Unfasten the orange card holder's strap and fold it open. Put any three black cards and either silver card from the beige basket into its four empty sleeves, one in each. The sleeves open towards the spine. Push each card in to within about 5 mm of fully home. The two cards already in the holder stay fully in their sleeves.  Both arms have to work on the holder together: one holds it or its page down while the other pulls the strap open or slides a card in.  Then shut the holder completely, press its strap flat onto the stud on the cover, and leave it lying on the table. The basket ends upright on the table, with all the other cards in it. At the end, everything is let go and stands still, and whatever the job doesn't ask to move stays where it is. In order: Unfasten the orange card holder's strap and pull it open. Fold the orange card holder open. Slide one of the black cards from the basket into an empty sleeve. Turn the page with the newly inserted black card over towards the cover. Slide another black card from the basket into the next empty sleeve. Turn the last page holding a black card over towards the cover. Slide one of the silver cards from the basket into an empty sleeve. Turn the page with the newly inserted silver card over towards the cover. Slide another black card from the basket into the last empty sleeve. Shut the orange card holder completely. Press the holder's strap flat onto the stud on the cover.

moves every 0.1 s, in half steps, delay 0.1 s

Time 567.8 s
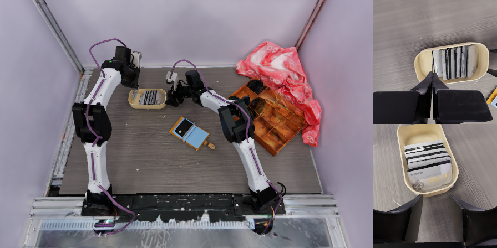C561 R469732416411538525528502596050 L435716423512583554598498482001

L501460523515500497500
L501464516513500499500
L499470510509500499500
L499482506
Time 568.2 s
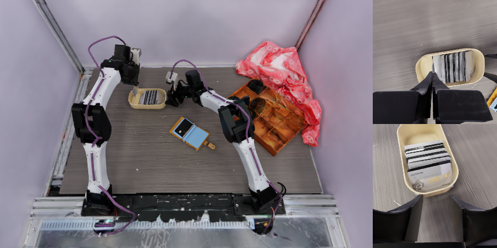C561 R469732416411538525528502596050 L435712425513579559598498481001

L498494501
L497506499
L499510498
L501510497
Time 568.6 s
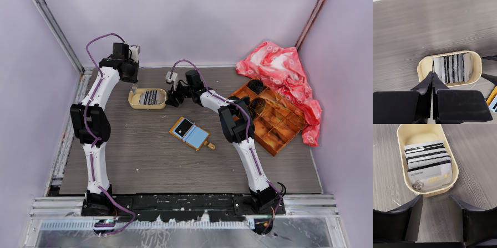C561 R469732416411538525528502596050 L435709426513578561598498481001

L501510497
L501510497
L501510497
L501510497
L500512496
L500514496
L500514496
L500514496
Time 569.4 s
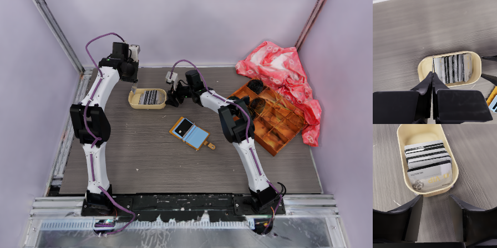C561 R469732416411538525528502596050 L435709426513578561598498481001

L501512497
L501512497
L501512497
R527492490500500500492 L502510499
R554482480500502500492 L502510499
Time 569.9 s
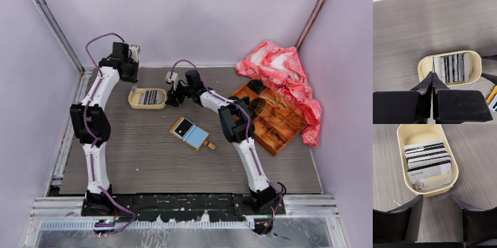C561 R470732416411539525528502596048 L435709426513578561598498481001

R565476472500502500484 L500510500
R577442476507508503484 L521512484495502496500
R576410484514512507484 L543514470492504491500
R565410482516512506484 L553514461492504488500
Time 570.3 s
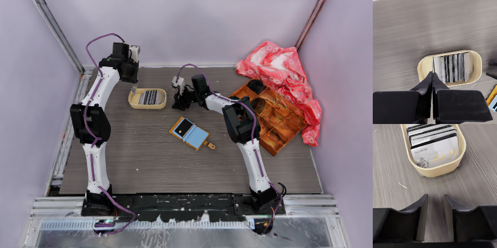C561 R481734409413543526532507595026 L435712425513580559598498481001

R560422471516514506484 L565502458492508481500
R558444460512516504486 L575480458495510474500
R557466456507518503490 L570456469500510471500
R557472456507522503492 L570446469501510468500
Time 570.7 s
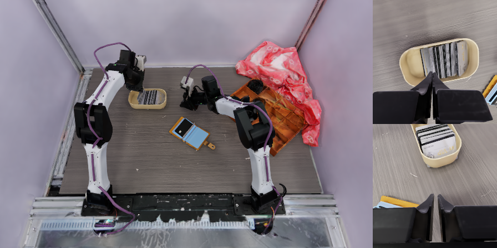C561 R489727400414541531536505593004 L443720418521584549597489478000

R554472455509524503495 L571446463498512468500
R553476456508524502500 L569452460497512469500
R552474455511524502500 L573458455494512468500
R553472456511526502500 L576460448493514467500
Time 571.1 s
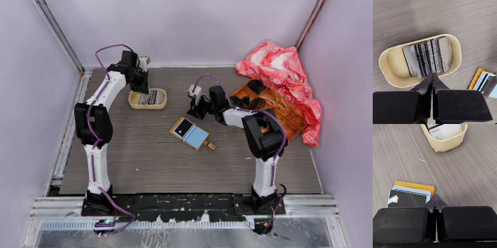C561 R497726390417541538544504590000 L451719414533583545594477474001

R553478456509524503500 L571460452494512468500
R553482454508526502500 L574456452493512467500
R554484455508526502500 L576452455494514466500
R553490456508526502500 L572452460495512467500
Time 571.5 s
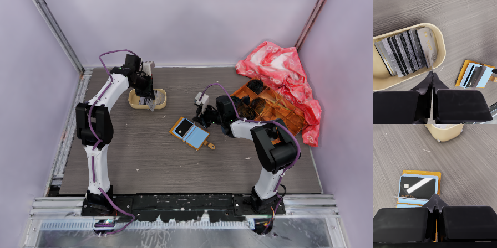C561 R504725379421541546552503586000 L459720407545582536589464472000

R554496455507522503500 L574454457494514466500
R554502455507518503500 L577452457496514464500
R554508458506516501500 L574450459497514466500
R552526462506512501500 L577450457496514464500
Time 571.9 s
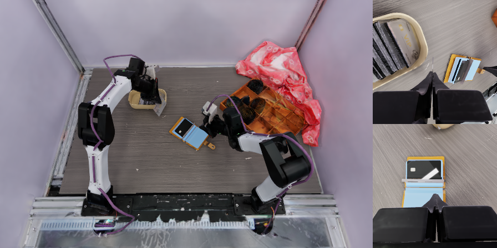C561 R512727369425541552557503582000 L467722401556578527582451471001

R546540468507510503500 L580448458495514463500
R540544477506508501500 L572448460497512466500
R524528489506504501500 L579450456495514463500
R509508503507502503500 L584452450493516459500
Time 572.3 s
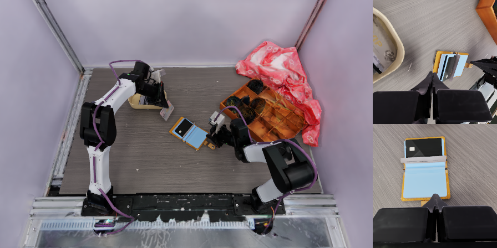C561 R518733363427541555561503579000 L476722395566573519574440471001

R503498508507500503500 L591456441491518453500
R503502505 L595460436490520452500
R504508500 L591470434493516459500
R504510500 L582468439500512467500
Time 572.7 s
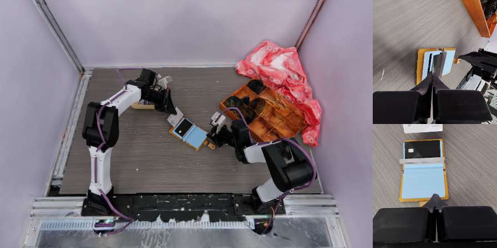C561 R517732365426538556561501579000 L486725386578563507562426473001

R503510498 L572468449504508473500
R503508498 L551454469507506478500
L542454487511504481500
L533460493512502482500
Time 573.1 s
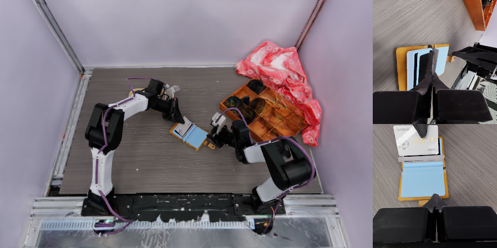C561 R518733364426538556561502579000 L494728379581558503557422473001

L529472486510502486500
L530474480508504487500
L529470486510504489500
L525468491510502489500
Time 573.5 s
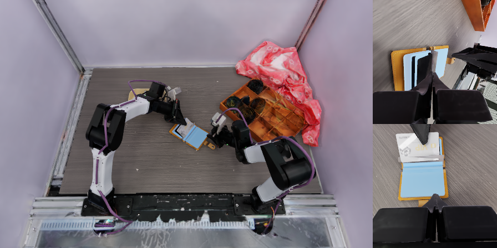C561 R518733365426538556561502579000 L496731377582557504555421473000

L522472490508502490500
L522474490509502492500
L522474490509502492500
L521472491509502492500
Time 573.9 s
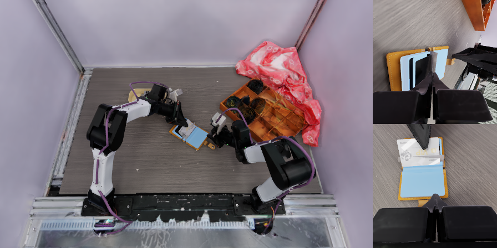C561 R518733365426538556561501579000 L497732376583556504554421472001

L516470495507502493500
L513468499507500493500
L512466500507500493500
L512466500507500493500
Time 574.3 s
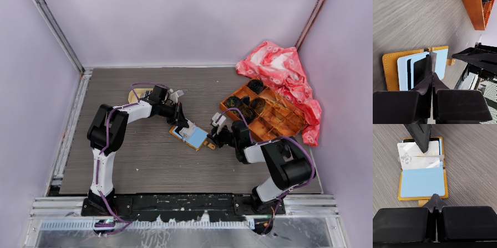C561 R518733365426538556561501579000 L498732376583555504554421472001

L511466498507502496500
L511468498507502496500
L509470499507502496500
L504480500
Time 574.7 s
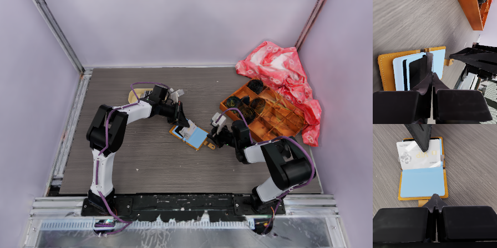C561 R518733365426538556561501579000 L499729375584554505553421470001

L501492502
hold
L499508498
L499508498
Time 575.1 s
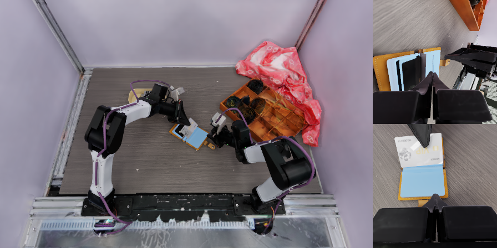C561 R518733364426538556561501579000 L500727376585553506552421468000

L499508498
L499508498
L499508498
L499508498
L499508498
L499508498
R498508501 L501516497494504502500
R498514501 L503524498491508501500
R497512502 L503524498489508502500
R495508503 L503528498492506503500
R494504506506500501500 L502524496497504502500
R494502506506500501500 L501516497
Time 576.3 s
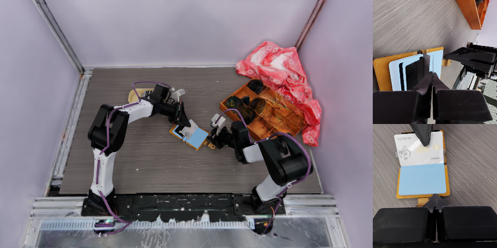C561 R518737364427540555561503579000 L500731375584554502552420471000

R494504506506500501500 L503518498
R494502506507500503500 L503522498
R494504506508500502500 L503522498
R496508505 L502522496
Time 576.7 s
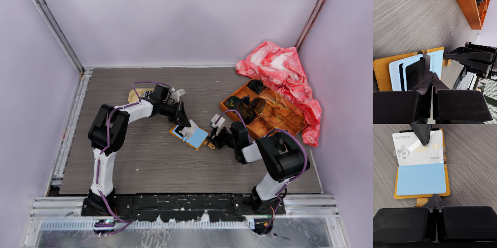C561 R518738365426539555561502579000 L500731375584554502552420471000

R498508501 L502518496
R500508500 L502516496
R501508497 L502516496
R500510496 L502516496
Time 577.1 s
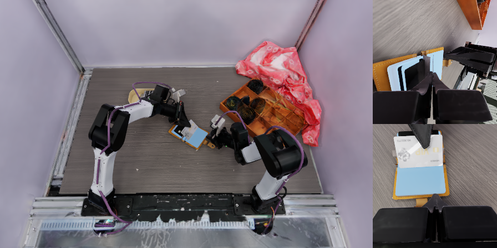C561 R518738365426537556560501580000 L500732375584554502552420471000

R500510496 L501514494
R501510497 L501510497
R502508499
R502508499
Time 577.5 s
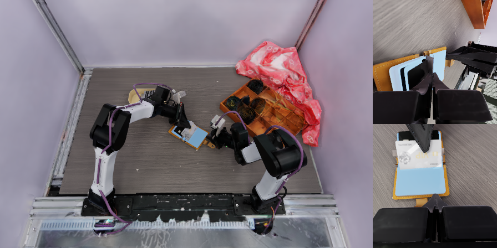C561 R518738365426537556560500580000 L500734375584554501552420470001

R501508497
R501508497
R501508497
R501508497
R501508497
R501508497 L500500500
R501508497 L497502499
R501508497 L497506499
R501508497 L497508499
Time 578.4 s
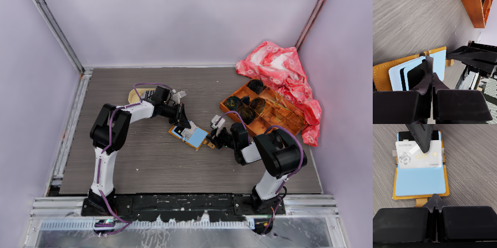C561 R518738365426536556560500580000 L500734375584554501551420470000

R501508497 L497508499
R501508497 L497508499
R501508497 L496506498
R501508497 L496504498
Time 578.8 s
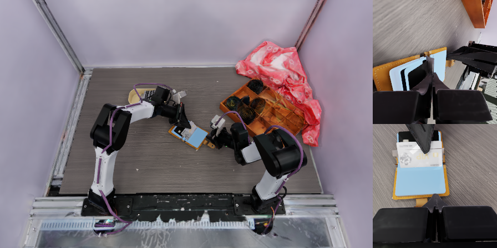C561 R518738365426536556560500580000 L500734375585553501551420469000

R501508497 L496506498
R501508497 L496504498
R501508497 L497504499
R501508497 L496504500
R501508497 L496504500
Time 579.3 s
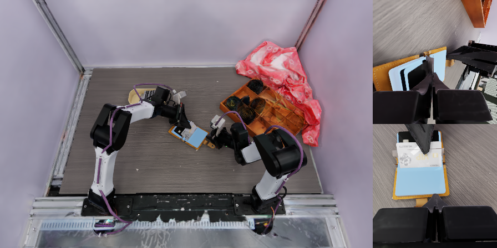C561 R518738365426536556560500580000 L500734375585553501551419469000

R501508497 L496504500
R501508497 L497504499
R501508497 L497504499
R501508497 L497504499
R501508497 L499504498
R501508497 L501506494498498501500
R501508497 L505508492497498499500
R501508497 L505508492496496498500
R501508497 L507508493494496499500
R501508497 L509508492494496499500
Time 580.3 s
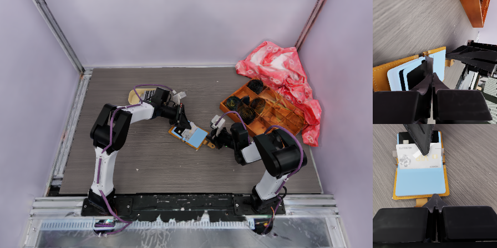C561 R518738365426536556560500580000 L501734374586551501548418470000

R501508497 L507506493496498500500
R501508497 L507506496
R501508497 L507506496
R501508497 L507506496
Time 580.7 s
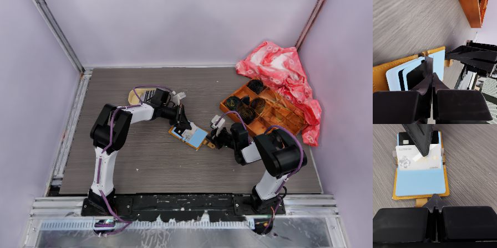C561 R518738365426536556560500580000 L501734374587550501548417471000

R501508497 L507506496
R501508497 L505506497
R501508497 L505506497
R501508497 L502506499
R501508497 L500506500
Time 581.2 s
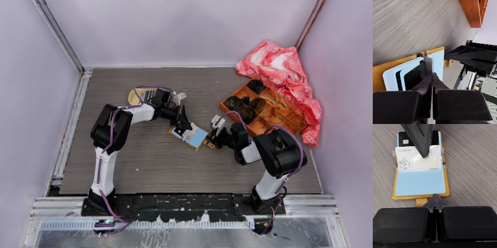C561 R518738365426536556560500580000 L502734373587550500548417471000

R501508497 L498506501
R501508497 L498506501
R501508497 L498504501
R501508497 L498504501
R501508497 L498504501
R501508497 L498504501
R501508497 L498504501
R501508497 L498504501
R501508497 L498504501
R501508497 L497500502499498503500
R501508497 L493498504500498504500
R501508497 L488496508503498508500
R501508497 L485494510504498509500
R501508497 L480494510505498508500
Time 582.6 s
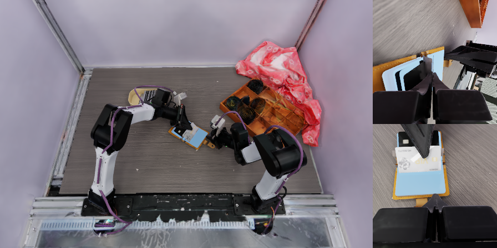C561 R518738365426536556560500580000 L502734373586551500549418472000

R501508497 L477496512507498510500
R502508496 L477498515505498508500
R501508497 L477500515505496508500
R501508497 L480502513504496507500
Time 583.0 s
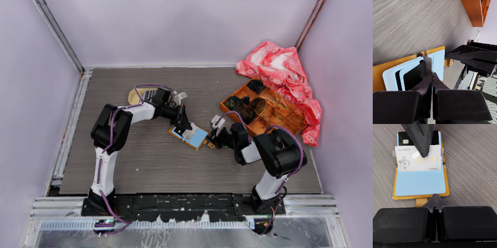C561 R518738365426536556560500580000 L501734373585552500550419470000

R501508497 L482502512503496505500
R501508497 L482502512503496505500
R501508497 L482502512503496505500
R501508497 L482502512503496505500
R501508497 L482502512503496505500
R501508497 L483502511503496505500
R502508496 L483502511503496505500
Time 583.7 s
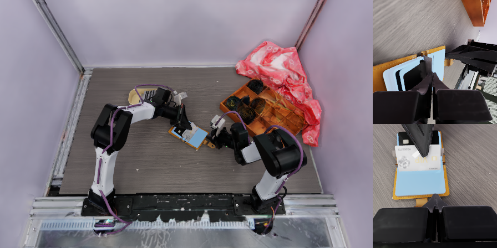C561 R518738365426536556560500580000 L501734373585553499550419470000

R501508497 L485502510503496505500
R501508497 L487500509503496505500
R501508497 L488500508503496505500
R501508497 L490500507503496505500
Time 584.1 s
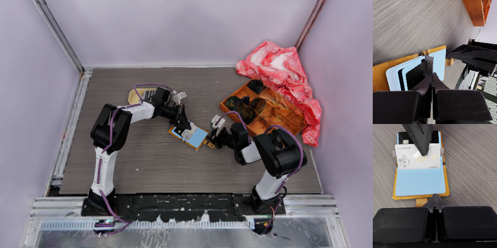C561 R517738365426536556560500580000 L501734374585553500550419469000

R502508496 L491500508502496503500
R502508496 L493500507
R501508497 L493500507
R501508497 L493500507
R501508497 L494500506
R502508496 L494500506
R502508496 L498500504
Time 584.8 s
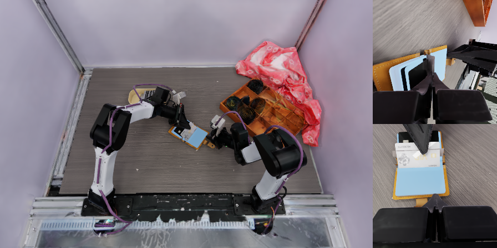C561 R517738365426536556560500580000 L500734374585553500551420470000

R501508497
R501508497
R502508496
R502508496
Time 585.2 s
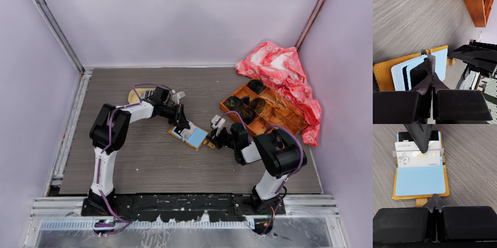C561 R517738365426536556560500580000 L499734375584554501552420470000

R502508496
R501508497
R501508497 L502504499
R501508497 L502506499
R502508496 L503508498
R501508497 L503510498
R502508496 L503510498
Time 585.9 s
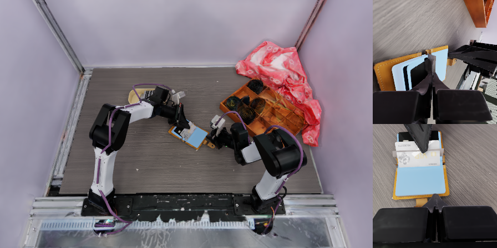C561 R517738365426536556560500580000 L499734375584554502552420469001

R502508496 L503510498
R502508496 L503510498
R502508496 L503510498
R502508496 L503508498
R501508497 L503508498
R501508497 L503508498
R501508497 L503510498
R502508496 L503508498
R502508496 L503508498
R502508496 L504508500
R501508497 L503508498
R502508496 L503508498
R502508496 L508508497
R502508496 L509508496
R501508497 L513508494
R501508497 L515508493
R502508496 L516510492499500498500
